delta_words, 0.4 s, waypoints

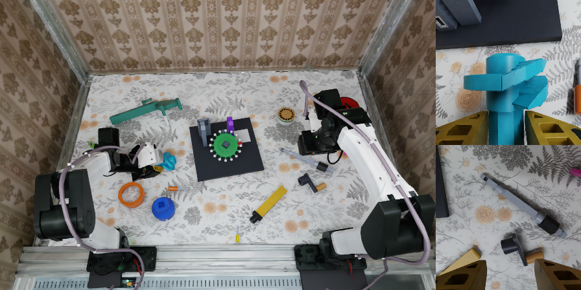R 260 800 445, -4 96 26, 99 1 11, 36. L -214 900 449, 70 65 29, 23 18 -96, 26. Camera 965, -2 87 50, 100 2 0

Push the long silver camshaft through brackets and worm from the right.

R open 1 L right 67 up 122 away 84 tipnear 18 ccw 1 tipleft 10 close 26
